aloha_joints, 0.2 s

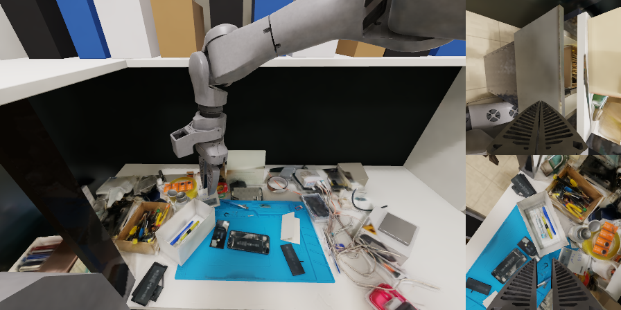R joints 31 -5 -115 -89 48 -35 59, 200 109 433, 0 9 -100, 82 56 5, 27. L joints 157 -3 -47 -117 -111 44 5, -129 440 195, 71 -3 -71, 71 -3 71, 0. Base. Camera -231 26 831, 84 1 -54, 1 -100 -1
[2.748, -0.053, -0.820, -2.048, -1.937, 0.773, 0.094, 0.00, 0.547, -0.085, -2.001, -1.561, 0.838, -0.606, 1.034, 0.23, 0.000, 0.000, 0.000]

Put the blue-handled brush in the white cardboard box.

[2.748, -0.053, -0.820, -2.048, -1.937, 0.773, 0.094, 0.00, 0.541, -0.109, -2.015, -1.569, 0.906, -0.607, 0.962, 0.23, 0.000, 0.000, 0.001]
